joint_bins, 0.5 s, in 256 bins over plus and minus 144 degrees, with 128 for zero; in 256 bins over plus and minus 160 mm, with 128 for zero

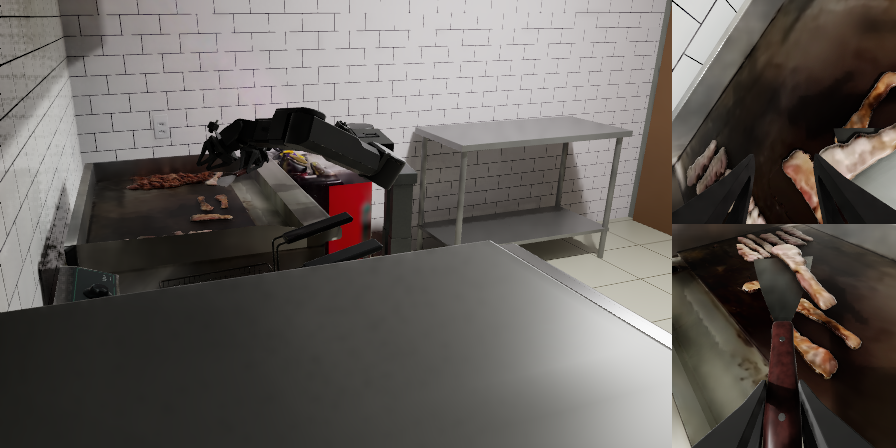R joints -88 52 83 -118 -90 -5 35, 542 -72 458, 43 75 -49, 87 -49 2, 24. L joints 122 -35 -113 103 87 24 -51, 663 124 530, 75 -13 -65, -54 -69 -48, 45. Torso joints 100. Base. Camera 513 1984 995, -13 -93 -34, -99 14 0

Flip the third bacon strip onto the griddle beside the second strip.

129 128 128 128 128 128 128 0 126 121 126 132 112 120 138 116 128 128 128 128
